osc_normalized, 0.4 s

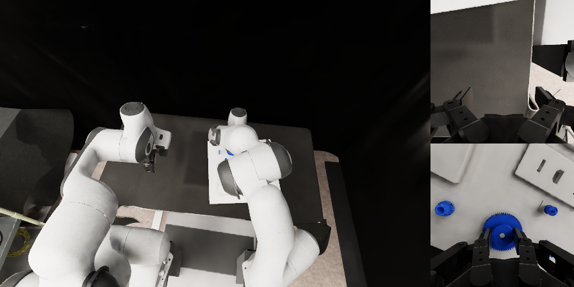R 588 -77 38, 0 1 -100, -59 81 1, 31. L 327 250 316, -2 -1 -100, -100 0 2, 85. Camera -81 -23 1156, 53 4 -85, 10 -100 2

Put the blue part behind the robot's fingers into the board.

[0.000, 0.001, -0.004, -0.007, 0.003, 0.001, -0.45, 0.000, 0.000, 0.000, 0.000, 0.000, 0.000, -1.00]
